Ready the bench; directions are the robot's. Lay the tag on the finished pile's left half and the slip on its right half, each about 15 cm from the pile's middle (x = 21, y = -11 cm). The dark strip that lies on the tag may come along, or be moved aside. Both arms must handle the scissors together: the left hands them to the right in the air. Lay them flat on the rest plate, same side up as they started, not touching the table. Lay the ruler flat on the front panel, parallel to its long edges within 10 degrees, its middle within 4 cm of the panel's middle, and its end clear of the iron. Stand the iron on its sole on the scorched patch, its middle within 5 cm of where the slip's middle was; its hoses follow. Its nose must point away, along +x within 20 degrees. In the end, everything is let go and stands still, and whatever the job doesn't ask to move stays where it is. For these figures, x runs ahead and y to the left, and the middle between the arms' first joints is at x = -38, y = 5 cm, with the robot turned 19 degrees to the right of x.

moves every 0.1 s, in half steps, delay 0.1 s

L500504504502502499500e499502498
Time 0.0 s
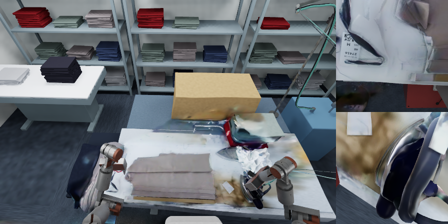C547 R623778360499597526579485559085e662771313 L411790380500600500600500499085e400776327

L503516521505506493500e498508492
L507532537512512488500e496514482
L504544551517516485500e495522471
L498554561522520485500e493526466
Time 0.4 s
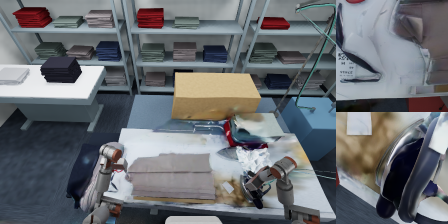C547 R623778360499597526579485559085e662771313 L413797387509599509599492488085e399779323

L493558568527520487500e492528460
L482558569531520490500e492530455
L470556567532518493500e492528455
L463552562532514498500e493526457
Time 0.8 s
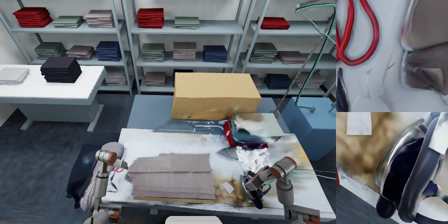C547 R623778360499597526579485559085e662771313 L409809403520594529595490469085e397784314

L459542553529514501500e493522461
L457534540524510504500e493516468
L463526529518506505500e497512475
L477514517511502504500e499508485
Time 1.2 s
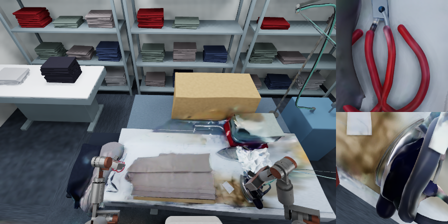C547 R623778360499597526579485559085e662771313 L401817412521587544591499459085e396788307

L492504506e502502495
hold
hold
hold
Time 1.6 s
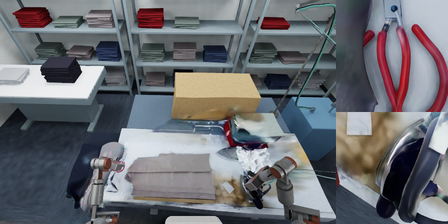C547 R623778360499597526579485559085e662771313 L400818412520587546591501459085e396789306

hold
hold
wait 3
L500500500500500500460
L502502499500500500460
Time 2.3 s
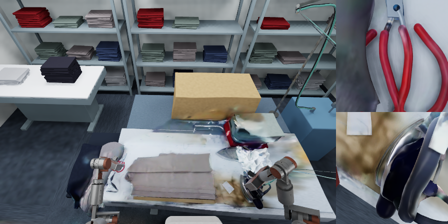C547 R623778360499597526579485559085e662771313 L400818412520587546591501460065e396789306

L503504501500500500476
L503504501500498500492
L504504498
L504504498
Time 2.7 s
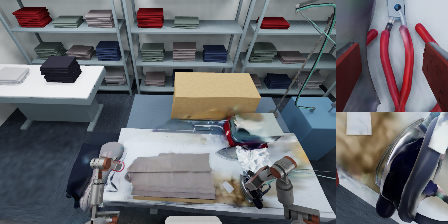C547 R623778360499597526579485559085e662771313 L400819412519587546592501460043e396789306

L503504501
L504504500
L502504499
L500504500
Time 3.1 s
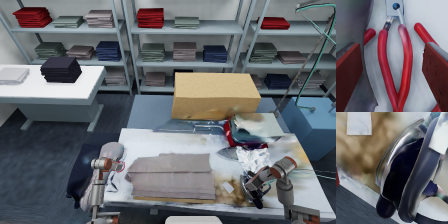C547 R623778360499597526579485559085e662771313 L400819412519587546592501461043e396789305

L500504500
L502506499
L502506499
L500506500
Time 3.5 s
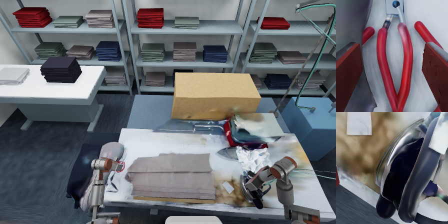C547 R623778360499597526579485559085e662771313 L400820412519587546592501461043e397790305

L500504500
L500504500
L500506500
L502506499
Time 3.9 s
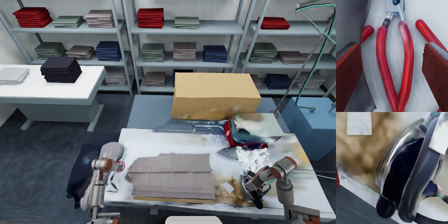C547 R623778360499597526579485559085e662771313 L400821412519587546592501461043e397790304

L503504501
L500506500
L500506500
L502506499
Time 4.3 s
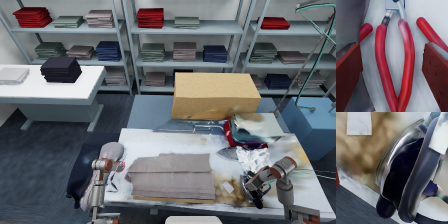C547 R623778360499597526579485559085e662771313 L400822413519587546592501461043e397790304

L500504500
L500504500
L500504500
L502506499
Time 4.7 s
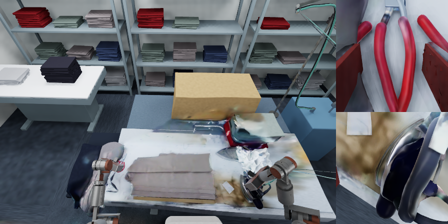C547 R623778360499597526579485559085e662771313 L400823413519587546592501461043e397790304

L502506499
L500500500
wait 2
L501498497
L501496497
hold
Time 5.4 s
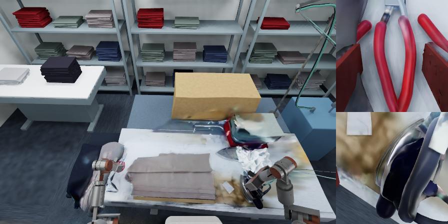C547 R623778360499597526579485559085e662771313 L400823412519587546592501461043e397790303

hold
hold
L502502499500500500460
L500502500500500500460
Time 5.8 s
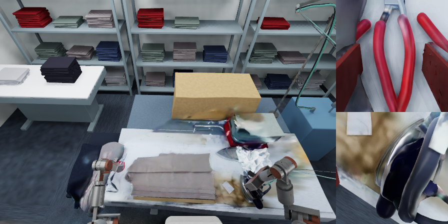C547 R623778360499597526579485559085e662771313 L400823412519587546592501461028e397790303

L500500500500500500473
L500500500500500500473
L500500500500500500473
L513488498
L523474498
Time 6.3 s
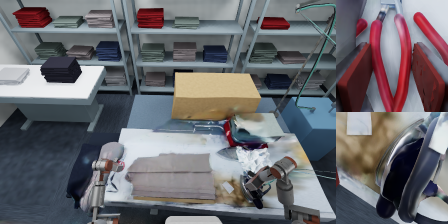C547 R623778360499597526579485559085e662771313 L401823412519587546592501461028e398790304

L536446496
L541422494
L523452498
L505488502
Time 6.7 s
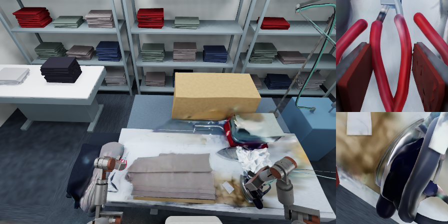C547 R623778360499597526579485559085e662771313 L408811411519586547592501460028e400789307

hold
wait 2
L520500504499506498490e504498505
L573498514499526498490e514488524
L642492523498550496490e526476550
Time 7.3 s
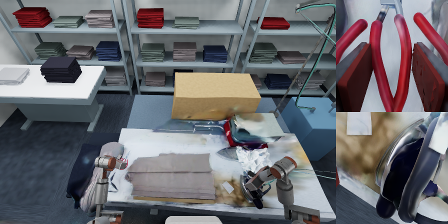C547 R623778360499597526579485559085e662771313 L415811412523587544588500453028e403787312

L695482522497570495490e535460569
L726468509500584496490e544446583
L738454488502592495490e551434589
L731448463503596496490e557422590
